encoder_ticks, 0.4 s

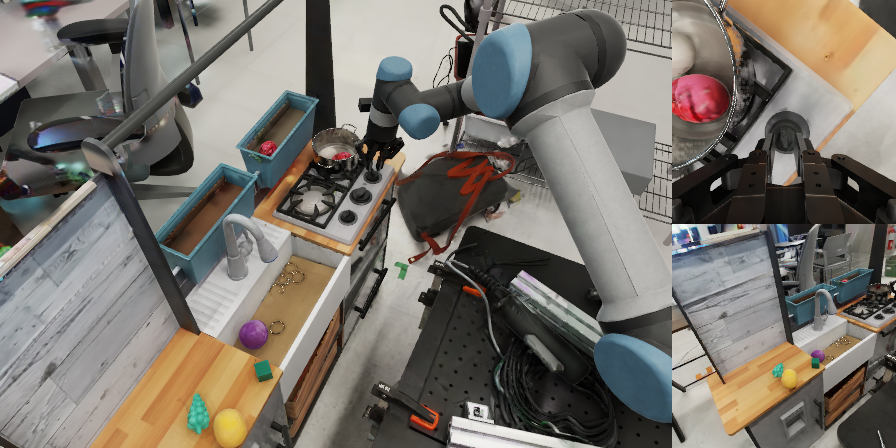R joints -219 -27 72 -137 -85 12, 694 -362 60, 9 4 -100, -77 -64 -10, 19. Camera 327 539 975, 30 -56 -77, -88 -47 0
-444,1742,2865,484,1084,2179,19

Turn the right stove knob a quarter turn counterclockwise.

-443,1752,2864,473,1084,2184,19
